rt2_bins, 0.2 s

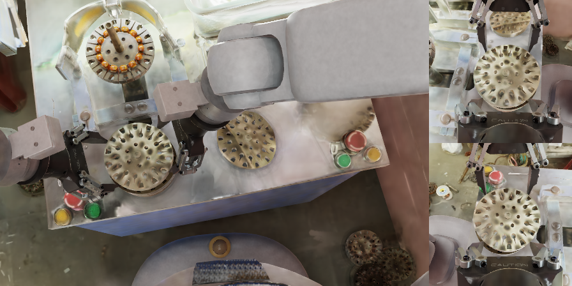R 305 87 84, -10 43 -90, 97 22 0, 80. L 284 180 85, 12 -42 -90, -97 -25 -1, 80. Camera 126 13 836, 24 -1 -97, -6 -100 0

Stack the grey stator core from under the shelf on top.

0 128 128 126 128 129 128 63 128 128 126 127 128 128 64
